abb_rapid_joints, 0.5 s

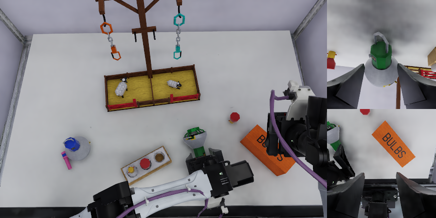R joints -5 68 79 -73 -3 -5, 234 -321 248, 49 0 -87, 1 -100 0, 58. L joints -74 141 121 -63 -21 92, 238 -145 52, 38 0 -92, -24 96 -10, 60. Camera 68 -35 899, 37 2 -93, 0 -100 -2
T_ROB_R: MoveAbsJ [-5.5,67.5,78.9,-72.5,-2.8,-4.6], vmax, fine, tool0;
T_ROB_R: g_MoveTo 57.6;
T_ROB_L: MoveAbsJ [-73.7,141.1,121.1,-62.9,-21.1,92.5], vmax, fine, tool0;
T_ROB_L: g_MoveTo 60.5;

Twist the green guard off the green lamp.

T_ROB_R: MoveAbsJ [-5.5,67.5,78.9,-72.4,-2.8,-4.6], vmax, fine, tool0;
T_ROB_L: MoveAbsJ [-72.7,142.7,119.1,-59.7,-20.3,93.4], vmax, fine, tool0;
T_ROB_L: g_MoveTo 61.2;
